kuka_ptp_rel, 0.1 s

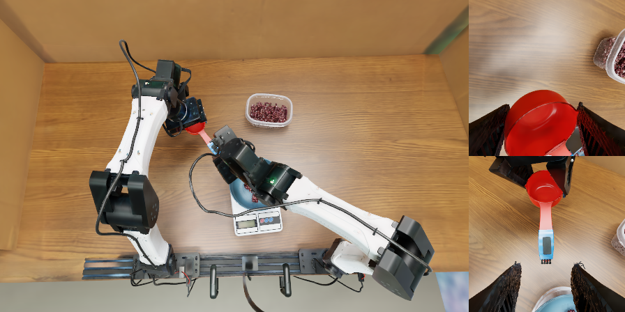R joints 52 86 64 -23 10 11, 290 68 194, 58 44 -69, 61 -79 0, 48. L joints -7 110 98 -65 15 -23, 410 155 161, 18 -28 -94, 21 -93 31, 64. Camera 29 36 903, 34 0 -94, -3 -100 -1

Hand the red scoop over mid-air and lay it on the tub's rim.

R: PTP_REL {A1 0.08, A2 0.00, A3 -0.01, A4 -0.03, A5 0.18, A6 0.08}
R: GRIP(48.2)
L: PTP_REL {A1 0.03, A2 0.10, A3 0.15, A4 -0.03, A5 -0.01, A6 0.05}
L: GRIP(59.0)
